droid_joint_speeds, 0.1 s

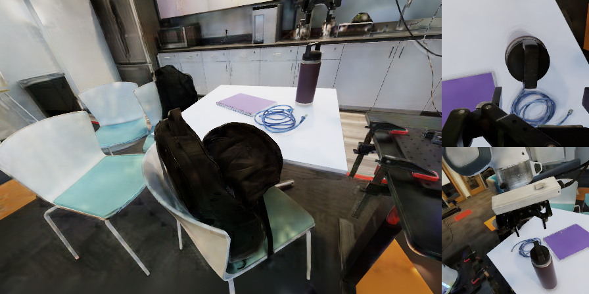R joints -20 8 -24 -109 3 116 -102, 430 -405 343, -1 0 -100, -83 56 1, 88. Camera 405 557 378, 40 -72 -56, -90 -43 -10

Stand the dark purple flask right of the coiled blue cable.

[0.02, 0.00, -0.03, 0.00, 0.00, 0.00, -0.01, 0.00]
